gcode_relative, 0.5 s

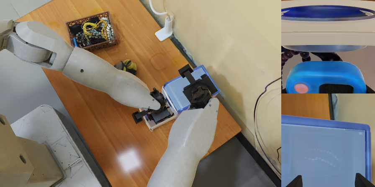R 718 -116 186, 41 44 -80, 91 -12 41, 49. L 562 -91 36, 15 -1 -99, 14 99 1, 61. Camera 376 -255 1089, 15 25 -96, 82 -58 -2

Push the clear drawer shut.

T1 G91 G1 X-0.1 Y-0.2 Z0.6 A0.0 B0.0 C0.0 S49.7
T2 G91 G1 X0.9 Y-0.1 Z0.6 A0.2 B0.3 C-0.4 S76.2
